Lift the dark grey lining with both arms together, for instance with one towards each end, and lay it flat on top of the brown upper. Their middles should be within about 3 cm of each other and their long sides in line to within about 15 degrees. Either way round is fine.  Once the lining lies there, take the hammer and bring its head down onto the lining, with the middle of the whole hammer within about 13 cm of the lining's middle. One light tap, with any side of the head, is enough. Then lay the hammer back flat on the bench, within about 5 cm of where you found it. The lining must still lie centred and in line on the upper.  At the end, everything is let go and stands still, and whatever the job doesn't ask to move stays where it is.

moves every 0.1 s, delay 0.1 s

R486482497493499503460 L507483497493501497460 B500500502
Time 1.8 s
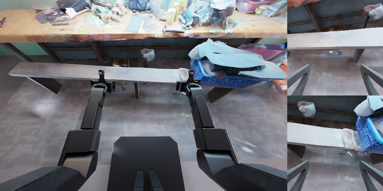C561 R574626355508553584599487499099e579603238 L434625353488552585598517503099e431603235

R473464493486497505460 L513464493486502494460
R460441498490495507460 L516439499490503493460
R456433503492495508469 L515430504492503493468
R458437500490496508485 L514434502491503493485
R459441498489496507495 L514439499490503494500
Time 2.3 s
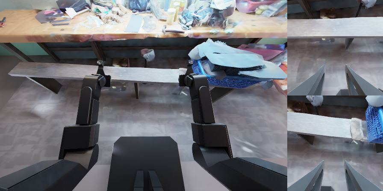C561 R562611350501575566600495505036e577602246 L442612348499575566600505496036e429601243

R458442498489495508500 L514440499489502493500
R458443498489495508500 L516440500489502493500
R464456500495497503500 L515453504496502494500
R483474494494500493500e599397582 L500473496495504507500e410429537
R478485490493502494500e549412569 L504481496497504505500
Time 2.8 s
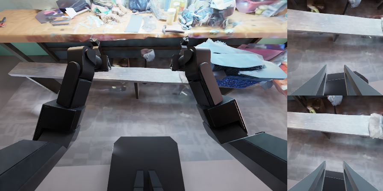C561 R541587349486584552599513507033e590585274 L447588347511587549599490495033e410585263

R479492492496499495500e517444544 L517487500500504499500
R476495500504499496500 L514494503504504499500e492487509
R475505502506507499500 L511499507508502499500e491489504
R461508502507506499500e465498523 L508499507509502502500
R466507501503502500500e475491521 L507497504506501501500
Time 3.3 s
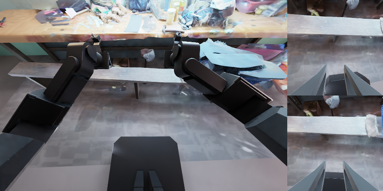C561 R530584348492582557600510501033e595567291 L452586349514583555599489492033e401575268

R474502506505503498500 L509499504506501500500
R473501509508508499500 L512501506508502499500e498497503
R460506505507506499500 L515503505507502499500e499498503
R469505503504503499500e467497514 L511505501504502501500
R481502506504505499500e475496511 L504500504505500500500
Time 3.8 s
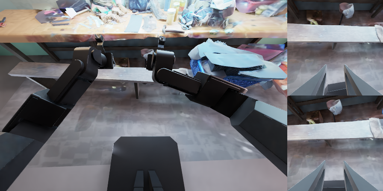C561 R514585349496575566599511494033e579566299 L456586353515575564599489489033e401574268

R484500508505505498500 L506501503504501500500
R479503505503504499500 L506503503504500500500
R482503503503503499500 L507505502503500500500
R489501505503503499500e482512495 L507507499501501499500
R491501504502502499500e484516491 L505507499
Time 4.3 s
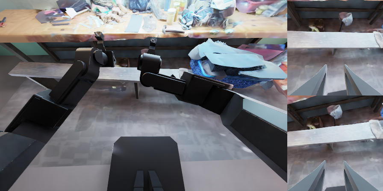C561 R506584352503567574599509488033e568567301 L457583356516569571599490489033e402575268

R491508500498503501500 L504507499500500500500
R492509499499503499500 L504507500501500500500
R493504502501503499500e485517488 L504508500
R491504501e483522484 L504509499500500500500
R493510497497502503500 L503508499
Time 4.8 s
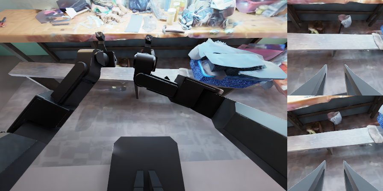C561 R501584353504566575598511485033e562571298 L458583357516566573599489488033e403576268

R499507499 L503508498
R502503501e497505496 L502507498
R501502501e497504497 L502507498
R500503500 L501507498
R498504499 L501506498
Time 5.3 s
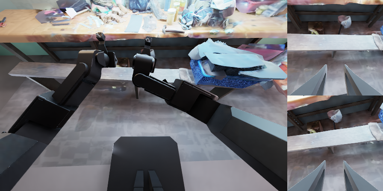C561 R501585353504566575598511484033e560575295 L458584357516566573599489488033e403577268

R499503500 L501504499
R500503499 L501502500
hold
hold
hold
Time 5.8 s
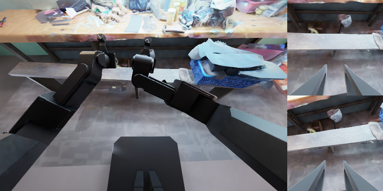C561 R501586352505567574598511484033e560576295 L459585356516567573599489488033e403577268

hold
B505500500
B510500500
B515501500
B519501500
B521501500
B521501500
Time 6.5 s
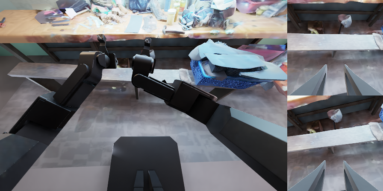C561 R503589351504567574598511485033e562580294 L461589355515567573599489489033e406581265

B521502500
B521502500
B520502500
B520502500
B520502500
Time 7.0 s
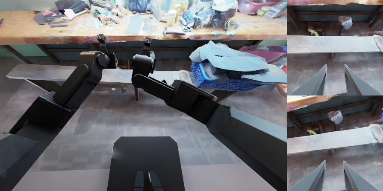C561 R500588349504567574598511485033e559578292 L457588353515567573599489489033e402579263

B521503500
B521503500
B521503500
B521503500
B521502500
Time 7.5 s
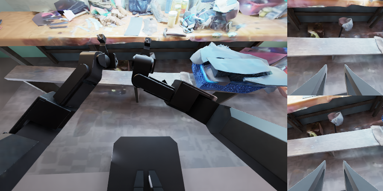C560 R501590351505567574598511484033e560580294 L459590355516567573599489488033e403581266

B520502500
B520502500
B520503500
B521503500
B521503500
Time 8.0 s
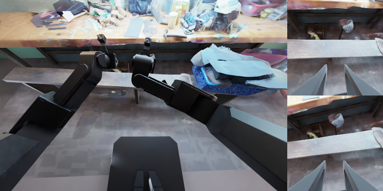C561 R503584349506567574598511483033e561574292 L460584354517567572599489487033e404576266

B521503500
B521503500
B521503500
B520502500
B520502500
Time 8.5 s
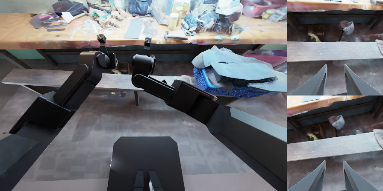C561 R502583350505567574598511484033e561574293 L460583354516567573599489488033e404575265

B520502500
B521503500
B521503500
B521503500
B521503500
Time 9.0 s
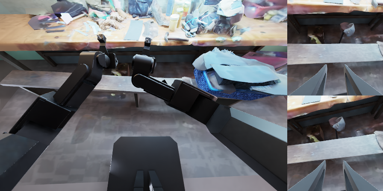C560 R503585353505567574598511483033e561575295 L460584358516567573599489487033e404576269

B521502500
B520502500
B520502500
B520503500
B521503500
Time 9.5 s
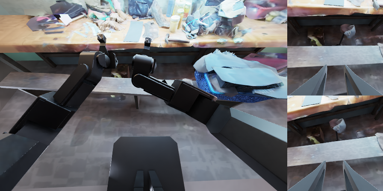C561 R501586348505567574598511484033e560576291 L459586353516567573599489488033e403578264

B521503500
B521503500
B521503500
B521503500
B520502500
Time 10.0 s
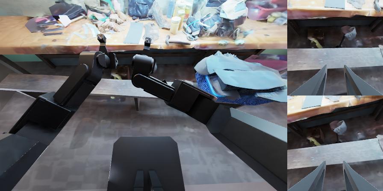C560 R503588351505567574598511484033e561578293 L460588355516567573599489488033e405580266

B520502500
B520502500
B520503500
B521503500
B521503500
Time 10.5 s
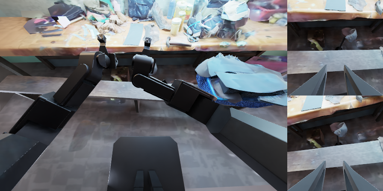C560 R502588351505567574598511483033e560579293 L460588355517567572599489487033e403580267

B521503500
B521502500
B521502500
B521502500
B521503500
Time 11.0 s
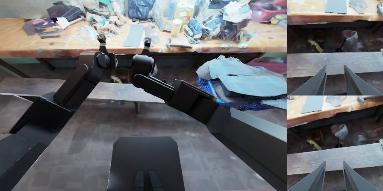C561 R506594351506567574598511482033e563584293 L463594356517567572599489486033e406585268

B520503500
B520503500
B520503500
B520503500
B521503500
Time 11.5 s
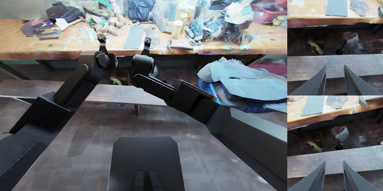C560 R502589347505567574598511483033e560579289 L459588351516567573599489488033e404580262

B521502500
B521502500
B521502500
B521503500
B521503500
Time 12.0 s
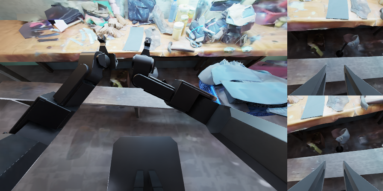C561 R502588351505567574598511484033e561578293 L460588355516567573599489488033e404579266

B520503500
B520503500
B520502500
B520502500
B521502500
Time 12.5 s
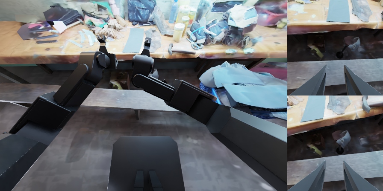C560 R497590349505567574598511484033e556581292 L455590353516567573599489488033e399582264

B521503500
B521503500
B521503500
B521503500
B521503500
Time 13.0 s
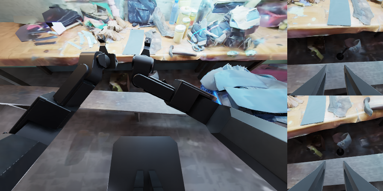C560 R501590355505567574598511483033e559580297 L459590359516567573599489488033e403581271

B520503500
B520502500
B520502500
B520502500
B521502500
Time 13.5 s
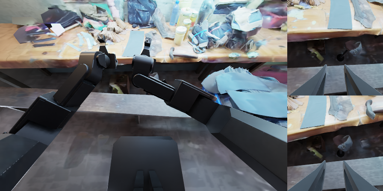C560 R501589352506567574598511482033e558579294 L458589357517567572599489487033e401580269

B521503500
B521503500
B521503500
B521503500
B521503500
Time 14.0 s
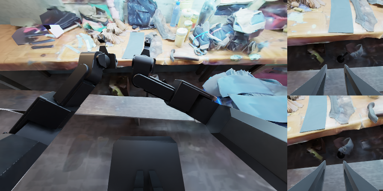C561 R504589347505567574598511484033e562579290 L461588351516567573599489488033e406580262

B521503500
B520502500
B520502500
B520502500
B520503500
